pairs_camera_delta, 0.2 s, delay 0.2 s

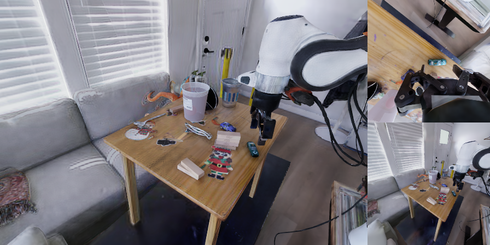R 241 45 634, 1 84 55, -5 55 -84, 88. Camera 433, 1 -85 -53

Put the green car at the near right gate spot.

position x=-3 y=+6 z=+2 rotation rx=-1.0 ry=-1.8 rz=-0.2
